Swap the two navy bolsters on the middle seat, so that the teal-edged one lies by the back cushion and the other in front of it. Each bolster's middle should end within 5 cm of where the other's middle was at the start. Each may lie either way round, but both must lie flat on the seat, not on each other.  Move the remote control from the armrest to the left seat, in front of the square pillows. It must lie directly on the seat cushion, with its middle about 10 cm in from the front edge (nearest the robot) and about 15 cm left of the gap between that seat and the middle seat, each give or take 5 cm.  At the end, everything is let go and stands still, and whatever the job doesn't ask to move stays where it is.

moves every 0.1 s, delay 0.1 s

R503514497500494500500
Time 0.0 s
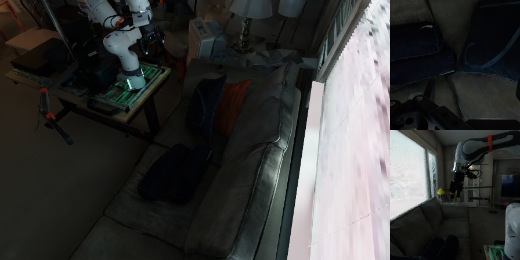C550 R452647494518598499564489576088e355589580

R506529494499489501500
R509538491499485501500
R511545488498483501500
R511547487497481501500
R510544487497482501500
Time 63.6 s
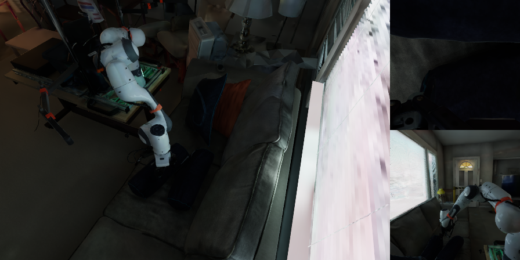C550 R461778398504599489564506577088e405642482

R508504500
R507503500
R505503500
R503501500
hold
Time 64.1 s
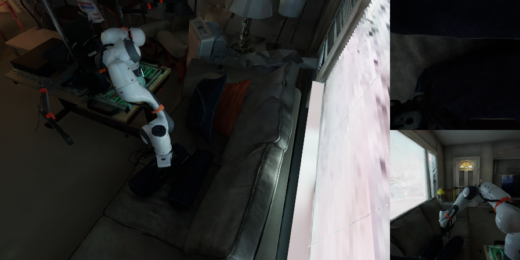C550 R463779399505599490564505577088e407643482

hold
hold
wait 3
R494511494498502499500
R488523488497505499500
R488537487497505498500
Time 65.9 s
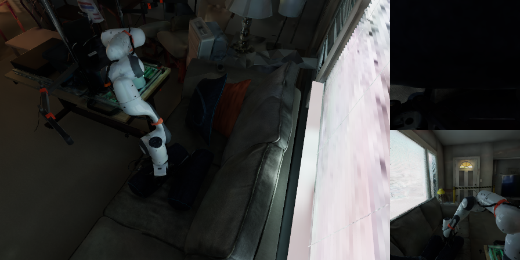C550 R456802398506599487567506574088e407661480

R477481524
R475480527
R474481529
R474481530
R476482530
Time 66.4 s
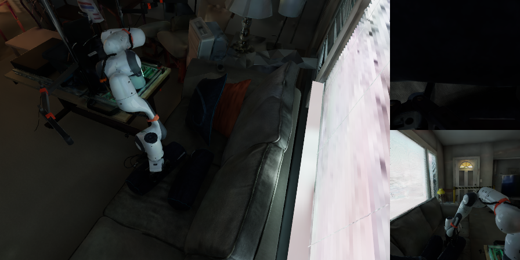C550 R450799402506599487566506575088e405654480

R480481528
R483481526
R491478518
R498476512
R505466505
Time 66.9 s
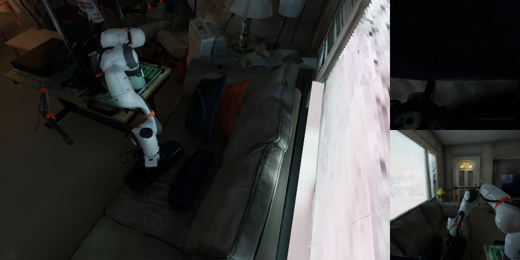C550 R444795406506599487566506575088e402646480

R510458501
R504445506504501501500
R494434512507501503500e487444515
R476446521511501504500e480448514
R461462528513500505500
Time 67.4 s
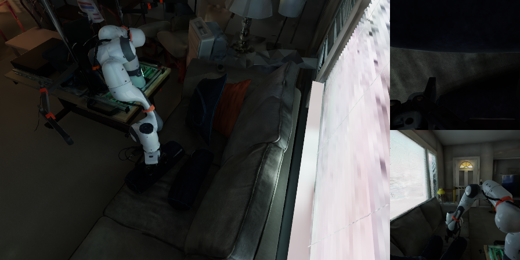C550 R446781403505599488567506574088e401638482

R459479532513499504500
R457491533510499502500
R457496533507499500500
R456496533504499500500
R467493528
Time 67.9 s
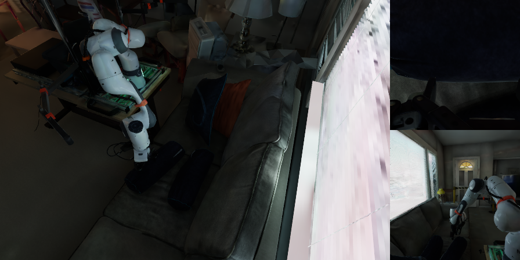C550 R431776409500600499567501575088e393629484

R468490526
R466489525
R462489526
R466490523
R468490521
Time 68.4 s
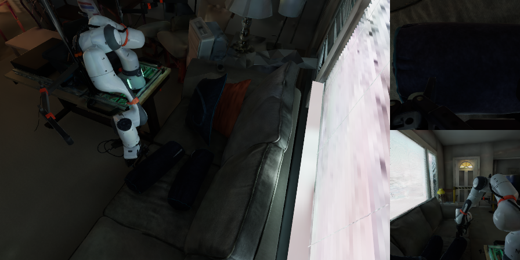C550 R417776416500600501567499574088e386625486

R473490519
R478490517
R481491516
R485491514
R487491513
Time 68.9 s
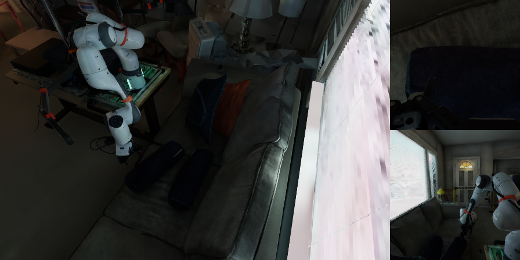C550 R407776420500600501567499574088e381622488

R489491512
R490492511
R490492510
R490492510
R493492509
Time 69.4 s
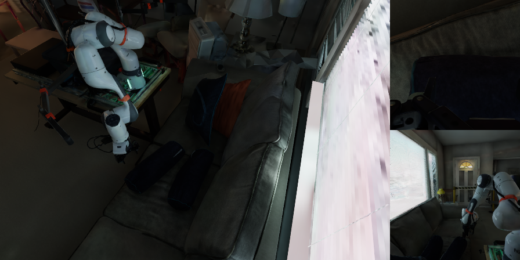C550 R403776421500600501567499574088e379621489

R495492508
R498492507
R499492506
R500492506
R500492506
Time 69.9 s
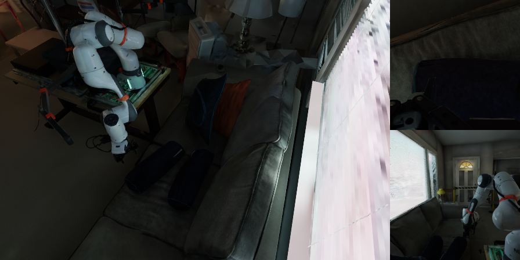C550 R402775422500600501567499574088e379620490

R499493506
R500494505
R500496503
R502498501
R503500499
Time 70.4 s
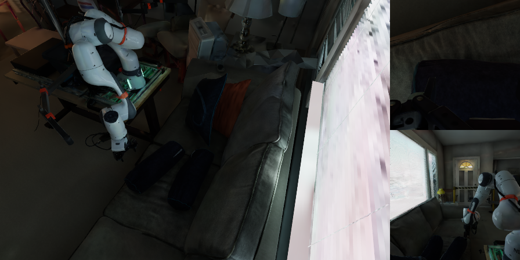C550 R401773424500600500565500576088e378618491

R503502498
R502502498
R500502499
R500502499
R500502499
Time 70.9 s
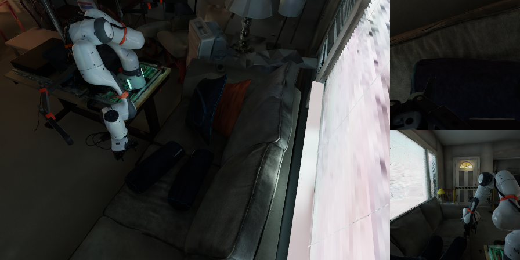C550 R402773424500600500566500575088e378618491

R500502499
R500502499
R500502499
R503517497
R505532495
R506536494
R506545493
R504550492
R502548491
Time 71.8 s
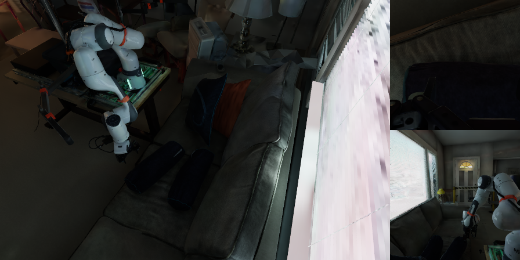C550 R403782425501600501566498575088e378625488

R501550491
R500551490
R499540490
R499539491
R499539491
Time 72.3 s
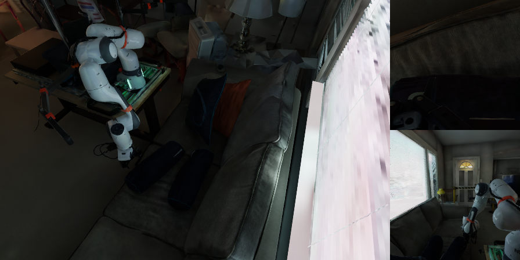C550 R404797425502600501566498575088e380638482

R505532485
R511525479498498502500
R517516469498492502500
R521509462499487502500
R525506459500482502500
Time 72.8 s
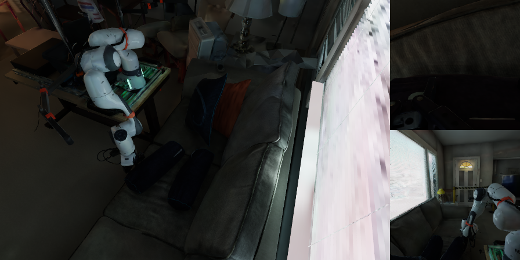C550 R407806420502600500565499576088e382647480

R526505458500480502500
R528507459500479502500
R529509462501479502500
R530510469501483502500
R531510475501488502500
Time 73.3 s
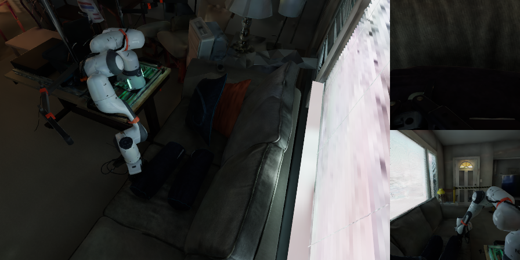C550 R417805407502600499547500588088e385654479

R521507485501492502500
R511504493501495501500
R497492500501496501500
R487481505501497501500e498476501
R488457506501497501500e496455504
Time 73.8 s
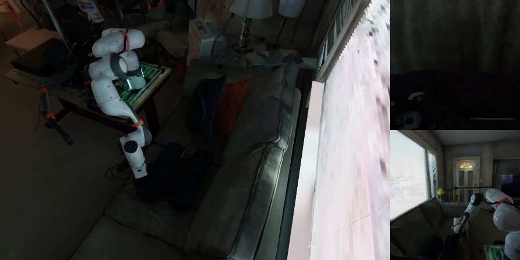C550 R422805402501600499541501591088e388657479

R490435508502497501500
R495418510502497501500
R498409514503497501500
R498431519504498501500
R497457522505498501500
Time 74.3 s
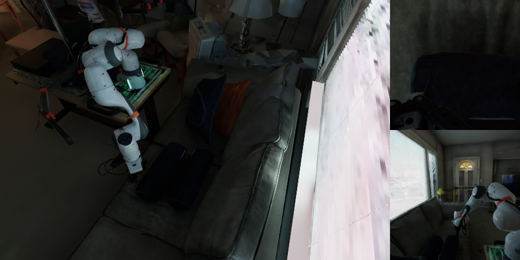C550 R420784398501600496541503591088e385643481

R497481523505498501500
R498496521505498500500
R500501517504498499500
R500500513504498499500
R500497508
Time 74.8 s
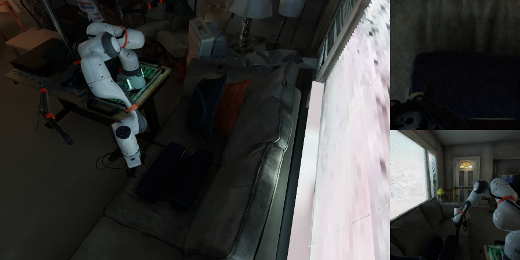C550 R420777402501600499540501592088e384634483

R500495504
R499495502
R499496501
hold
hold
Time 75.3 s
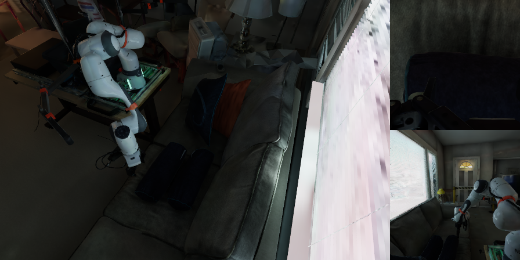C550 R419776403501600501539499592088e384633483

hold
R501502499
R501502498
R501502498
R501502498
R501502498
R501502498
R501502498
R516503498499501500500
R531504499498501500500
R544505498497502499500
R539505497497503499500
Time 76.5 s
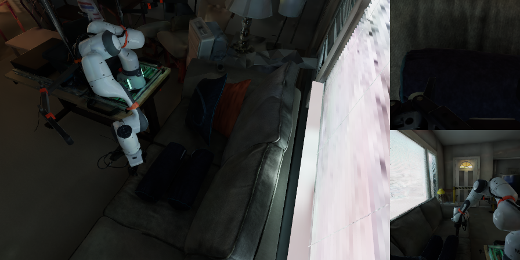C550 R423776404501600501538499592088e386633483

R540506495496503499500
R540507493495504498500
R543508492494504498500
R534508491495503498500
R536509491495503498500
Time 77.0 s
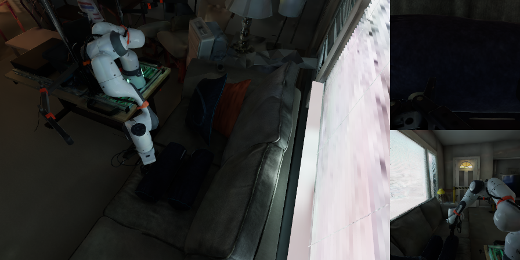C550 R440776406502600499539500592088e394634483

R539508490494503498500
R543509490494504498500
R535508491495503499500
R538509491495503499500
R539510490494503498500
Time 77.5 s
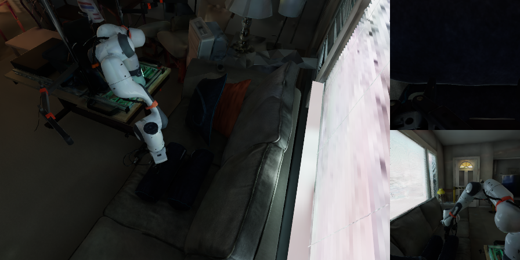C550 R454777407503600496541502591088e402637483

R544511490494504498500
R535510491495503498500
R529523491495503498500
R522534490495503498500e522535498
R513532489496503498500
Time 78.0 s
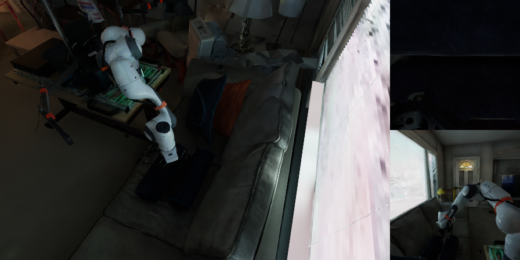C550 R468780407504600493542504591088e409641483

R508538489496502499500
R505540489497502499500
R503543489497502499500
R503545489497502498500
R498535492497502498500
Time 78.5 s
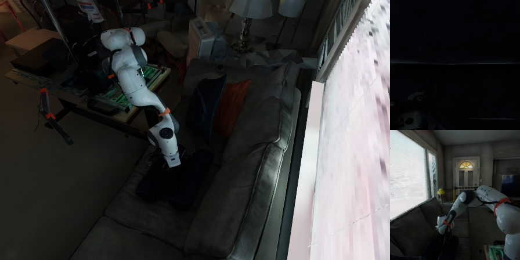C550 R469792407504600493543505590088e413651482

R494524495496501498500
R489510497496501498500
R485500500497500499500
R482494504
R480491508
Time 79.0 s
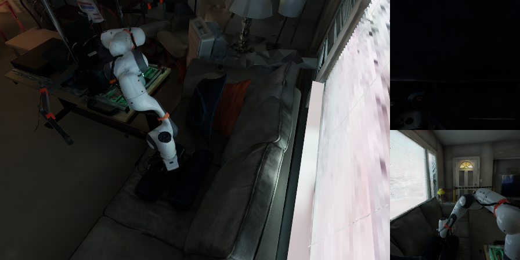C550 R466799407505600491544506590088e413656482

R480487509
R481485510
R487480508
R492476506
R497467504
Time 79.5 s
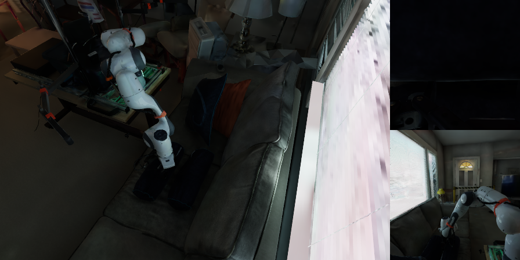C550 R462796408505599491545506589088e411651481

R500459502
R497442505
R492429509
R489442512
R487461514e490458511
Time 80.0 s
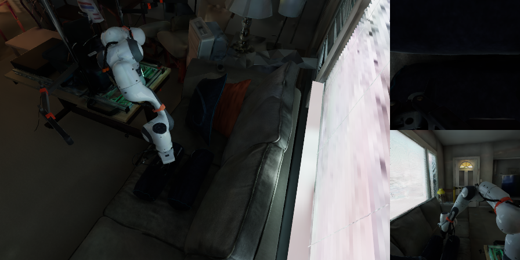C550 R464781406506599489544508590088e410641483

R489481515e495474507
R493495514
R494500511
R494500507
R495497503
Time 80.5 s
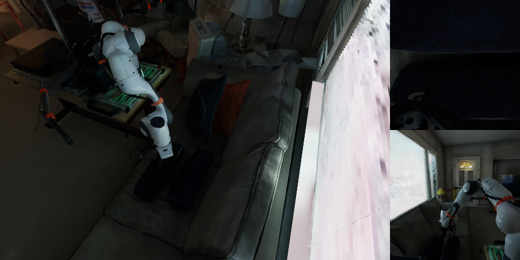C550 R461775409505599490544506590088e408632485

R497495500
R499495499
R501497499
hold
R502501499
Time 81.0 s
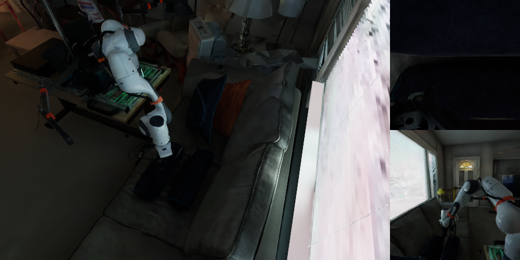C550 R460773409505599490544507590088e407631485

R501502499
R501502499
R501502499
R501502499
R501502499
R501502499
R501502499
R501502499
R500498514501504500500
R500495528502507500500
